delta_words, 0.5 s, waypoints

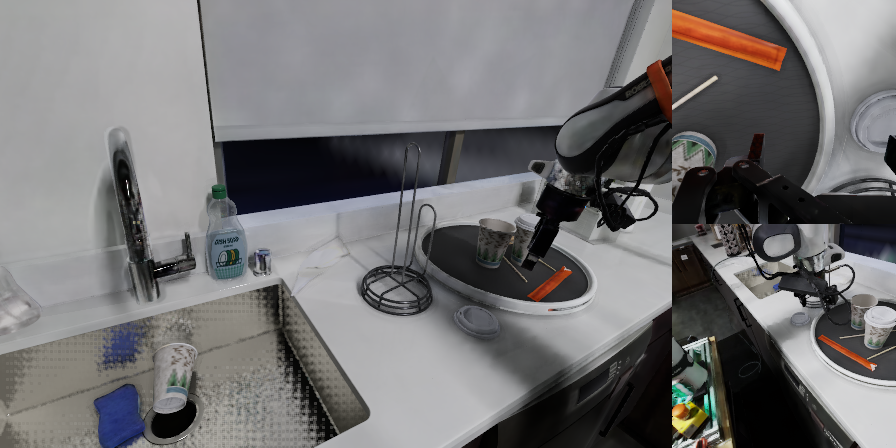R 424 338 599, -14 99 8, -56 -2 -83, 84. Camera 462, 2 41 91, 100 -4 0

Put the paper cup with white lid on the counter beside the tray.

R right 137 up 28 away 79 tipaway 18 ccw 8 tipleft 28
